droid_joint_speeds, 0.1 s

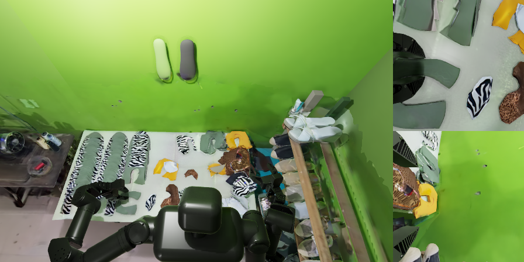R joints 23 -8 -46 -161 -26 62 37, 370 -328 233, 93 26 -26, 27 -96 -1, 94. L joints 68 59 52 -114 8 3 -70, 231 448 22, 9 -42 -90, -97 -22 1, 33. Camera -91 15 1328, 52 1 -85, 3 -100 1

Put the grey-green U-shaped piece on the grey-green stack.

[0.00, 0.00, 0.00, 0.00, 0.00, 0.00, 0.00, 0.00, 0.01, -0.01, 0.08, -0.01, 0.02, -0.04, -0.03, 0.72]
